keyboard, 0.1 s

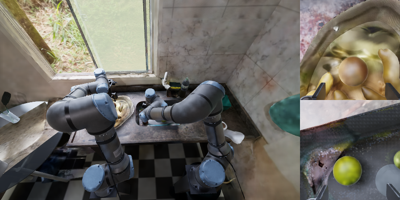R -5 955 670, 0 98 18, 98 4 -21, 88. L -358 824 685, 0 100 0, 97 0 -22, 88. Camera 1060, -1 77 64, 100 1 0

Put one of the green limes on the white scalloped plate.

-
